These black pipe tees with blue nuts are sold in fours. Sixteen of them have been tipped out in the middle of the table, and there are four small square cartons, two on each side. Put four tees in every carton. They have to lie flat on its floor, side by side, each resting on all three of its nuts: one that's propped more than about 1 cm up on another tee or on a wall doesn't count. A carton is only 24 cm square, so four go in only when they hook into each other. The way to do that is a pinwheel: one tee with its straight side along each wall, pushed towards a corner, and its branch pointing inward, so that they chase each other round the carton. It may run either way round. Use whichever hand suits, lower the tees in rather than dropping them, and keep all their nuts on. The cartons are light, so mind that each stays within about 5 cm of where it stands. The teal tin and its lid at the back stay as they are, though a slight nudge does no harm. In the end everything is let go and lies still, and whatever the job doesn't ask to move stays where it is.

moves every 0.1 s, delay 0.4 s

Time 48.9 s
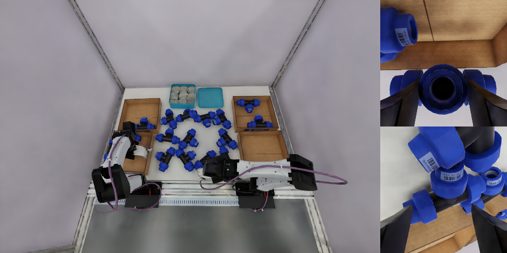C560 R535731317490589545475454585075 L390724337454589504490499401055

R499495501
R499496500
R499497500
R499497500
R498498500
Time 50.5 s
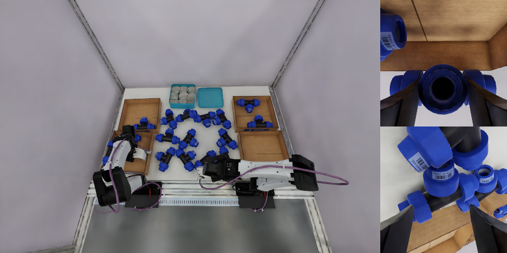C560 R532729319486586549479449584071 L388729334450587504492500400055

R499529509498498499500 L495530501502498503490
R500525506498497499500 L494529499501497504490
R501520502497497499500 L494528497500495505490
R502517499497497499500 L494526496500495506490
R502514498497498499460 L494525496500495507514
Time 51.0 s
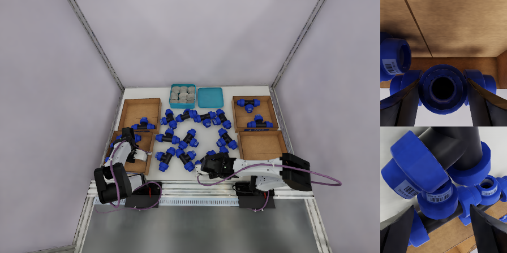C560 R532737324488586550481448584071 L388734336456590508487502401055

R503514498497499498460 L494524495500495507509
R504514498497499498460 L494524495500494507508
R504513498497499498460 L494524494500494507500
R505512498497499499460 L494524494500494507500
R505511497497500499460 L494524494500494507500
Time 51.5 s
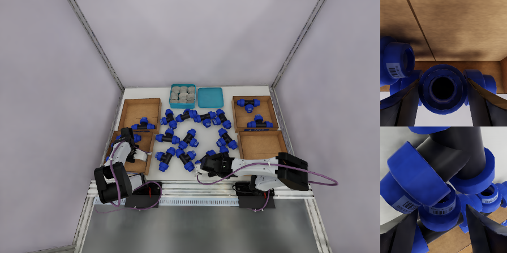C560 R531739326486585550480448583055 L388735337458590509486503401065

R505511497497500499490 L494521492499494507500
R505510497497501499490 L494517491498494507500
R509503495497501498490 L495509490498494507500
R513496493496501496490 L495502489497494507500
R516485492496501496490 L494492489497493507500
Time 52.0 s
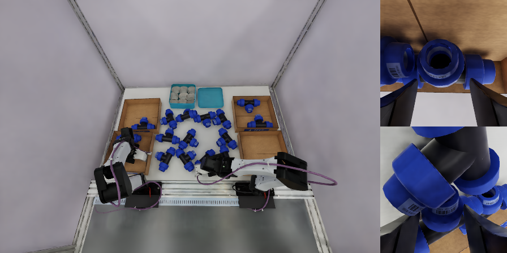C560 R530740326486586550478448583055 L388735337458590509486503401063

R518474490496501496490 L494485487497493507500
R516460492498501497490 L495476488497494506500
R509449496 L496470491496496505500
R510448500501507500490 L501465495498498501506
R517453502501513499490 L505465498499499498506
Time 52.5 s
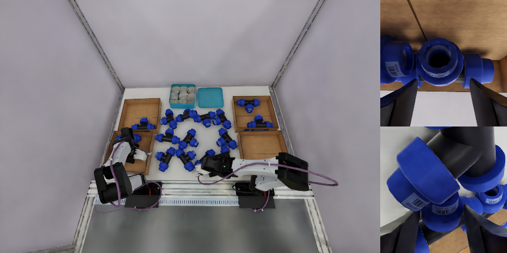C560 R533739325488587548477451584055 L388735336457590508487503401063

R527464504500520498490 L515472498500501494511
R534470507500525498490 L523478497500503491507
R537474508501528499490 L532488497500505488505
R537475509502528500490 L538496498501506485500
R536477510503528500490 L541502498501506483500
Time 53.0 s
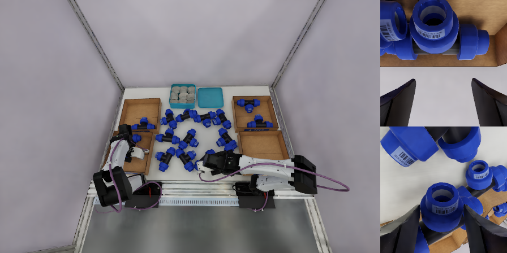C560 R536725324491588546484453587055 L385723335450587506491502400070

R536479511504528500490 L542505498500506482500
R537481511504528500490 L543505499500505482500
R537483511504528499490 L543505500500505482500
R538483512505528499490 L544504499500504481500
R539483512505527499490 L543504498499504481500
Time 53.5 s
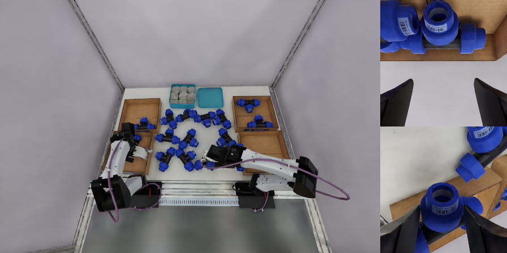C560 R548722326507590543514457589055 L395720335459591510482503402075

R540484512505527498490 L543503498498504481500
R541484511505527498490 L544503498498504482500
R542484509504526497490 L545503498497503482500
R542484508504526497490 L545504497496503482500
R543485505504525496490 L544504496495503482500
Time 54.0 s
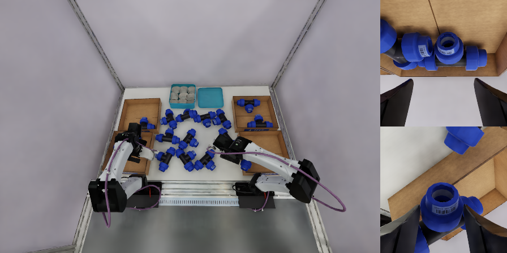C560 R560722330521591537545458579055 L407722336472595513475506403075

R543486503504525496490 L544504495494503482500
R543487499503525496490 L545503494493503482500
R543488496502525495490 L546503494492503482500
R542489493502525495490 L546503493492503482500
R541490491501525494490 L546503491491503482500
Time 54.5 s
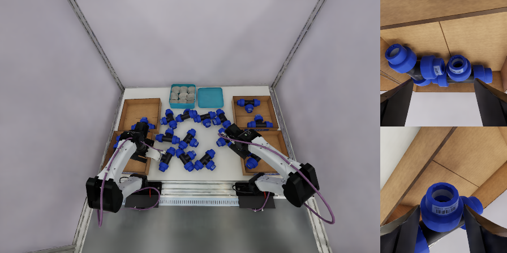C560 R575722332532591528569458558055 L419723337486598513468508405075

R540491490500525494490 L546503490491502483500
R538491489500524494490 L545502491491502483500
R528491491499517494490 L536501492492501486500
R524491493500515494490 L533501493492500486500
R521491495500514494490 L532501493493500487500
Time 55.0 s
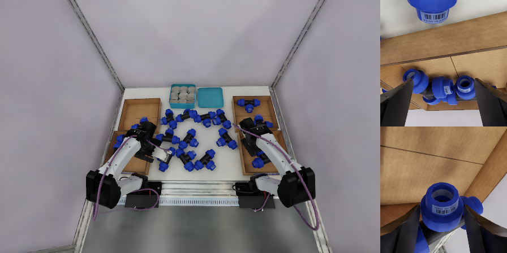C560 R589722330539591516585458531055 L431725336498600507463506407075

R522491495500514494490 L532501494493501487500
R520491495500513494490 L530500494494501488500
R516491497501510494490 L526499495495500489500
R514492498501508495490 L524499495495500490500
R514493498500507495490 L523499495495500491500
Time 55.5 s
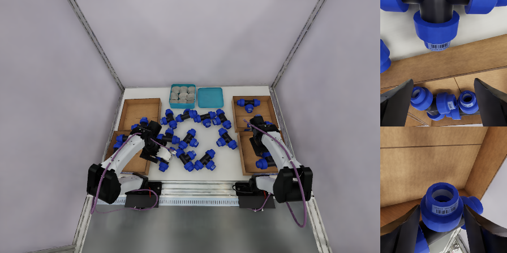C560 R597723327542591505590458513055 L438727334505600500460502408075

R514494498500507495490 L523499495495500491500
R513496497499507495490 L523499495495500491500
R511494498500505494490 L521497495496500491500
R509493498500503494490 L519497496496500491500
R507492497500502494490 L517496496496499492500
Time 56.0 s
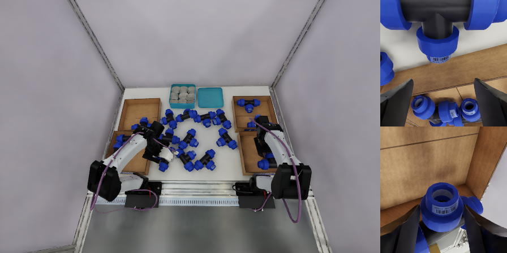C560 R600725325542591500591458504055 L441729334508600497459501409075

R507492497499501495490 L516496496496499492500
R507492496499501495490 L516496495496500492500
R507492496498501495490 L516496495496499492500
R506492496498501495490 L515496495496499493500
R505493497499501496490 L511498496497500495500
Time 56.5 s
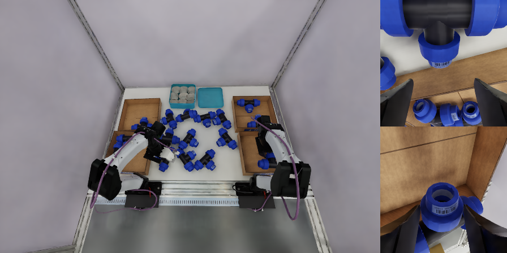C560 R601725326543591500591457500055 L443729334509600497459501409075

R503494498 L507499496497500496500
R501495499 L503500496
R500496500 L500500497
R500497502 L499500497
R499499502 L498500498
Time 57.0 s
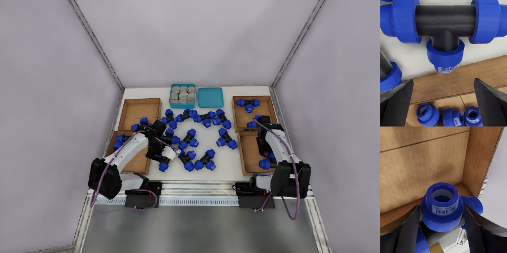C560 R603724325547588499588453500055 L447728334515599495459502409075

L498500499
hold
hold
hold
hold
